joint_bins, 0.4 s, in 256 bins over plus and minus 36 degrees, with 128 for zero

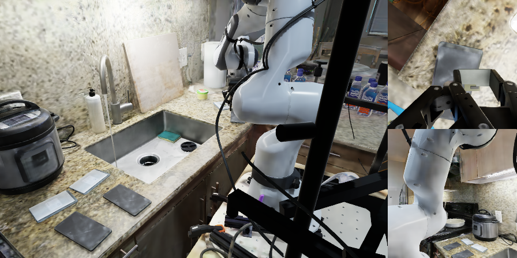R joints -67 20 8 -122 -5 142 3, 292 -489 71, -1 1 -100, 85 52 0, 41. Camera -89 639 577, 42 -78 -47, -88 -48 0

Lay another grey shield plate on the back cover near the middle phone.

127 128 129 128 128 128 128 75
